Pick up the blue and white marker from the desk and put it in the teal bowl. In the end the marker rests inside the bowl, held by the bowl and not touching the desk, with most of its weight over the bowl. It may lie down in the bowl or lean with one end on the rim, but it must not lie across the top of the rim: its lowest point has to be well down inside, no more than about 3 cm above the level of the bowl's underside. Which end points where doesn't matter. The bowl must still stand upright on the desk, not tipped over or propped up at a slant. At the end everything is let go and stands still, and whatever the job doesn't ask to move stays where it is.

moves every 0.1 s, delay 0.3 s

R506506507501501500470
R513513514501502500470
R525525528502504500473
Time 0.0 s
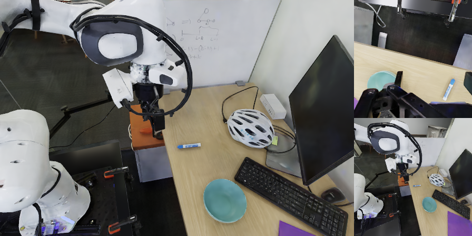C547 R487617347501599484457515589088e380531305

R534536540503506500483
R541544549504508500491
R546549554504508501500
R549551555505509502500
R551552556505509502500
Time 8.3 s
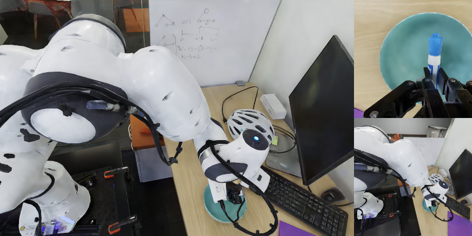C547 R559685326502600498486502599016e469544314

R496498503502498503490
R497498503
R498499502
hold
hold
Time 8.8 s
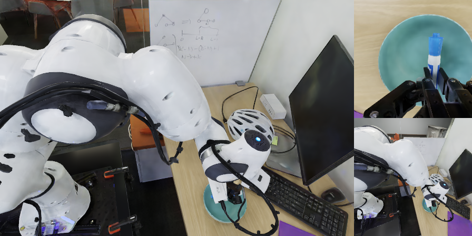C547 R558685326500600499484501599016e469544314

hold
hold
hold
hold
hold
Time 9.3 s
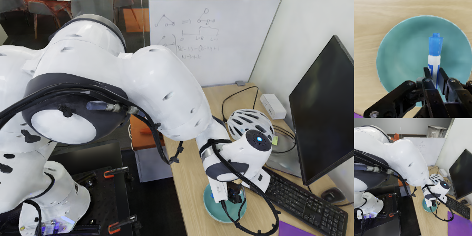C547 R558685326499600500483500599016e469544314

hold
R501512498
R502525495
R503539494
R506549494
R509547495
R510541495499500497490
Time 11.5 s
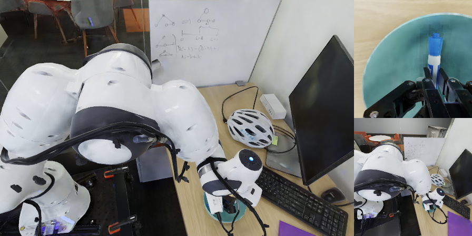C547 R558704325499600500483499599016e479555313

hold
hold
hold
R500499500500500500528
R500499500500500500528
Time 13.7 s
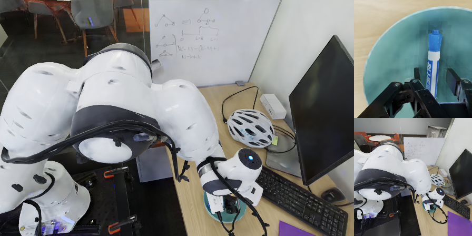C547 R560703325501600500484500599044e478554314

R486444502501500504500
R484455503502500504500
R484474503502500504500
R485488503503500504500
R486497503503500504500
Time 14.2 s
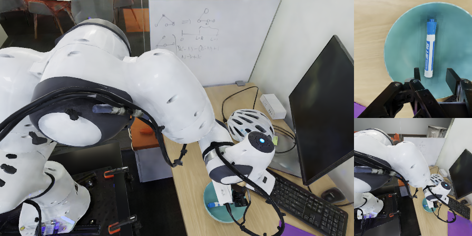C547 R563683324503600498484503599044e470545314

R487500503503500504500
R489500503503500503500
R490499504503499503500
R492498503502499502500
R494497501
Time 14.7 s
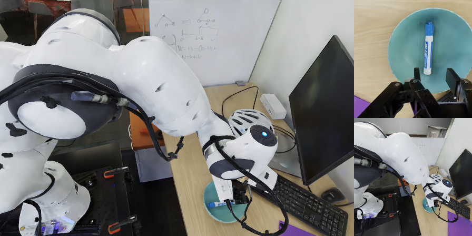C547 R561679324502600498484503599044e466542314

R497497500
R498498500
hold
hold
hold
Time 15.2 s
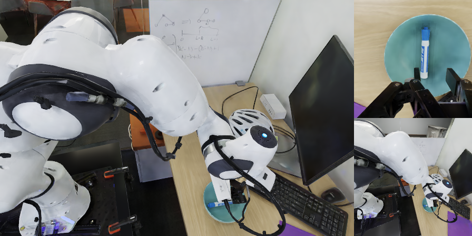C547 R559679325500600500484500599044e466541314

hold
hold
hold
hold
hold
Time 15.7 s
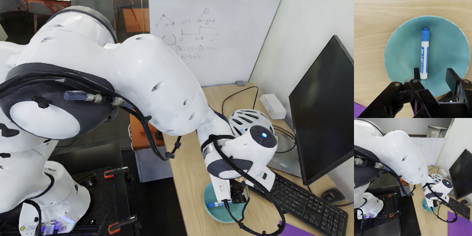C547 R559678325500600500484500599044e465541314

hold
hold
hold
hold
hold
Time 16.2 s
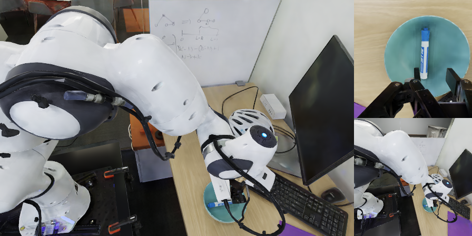C547 R559678325500600500484500599044e465541314

hold
hold
hold
hold
hold
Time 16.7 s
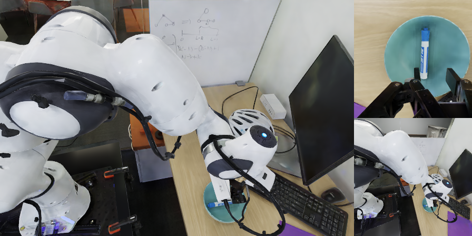C547 R559678325500600500484500599044e465541314

done
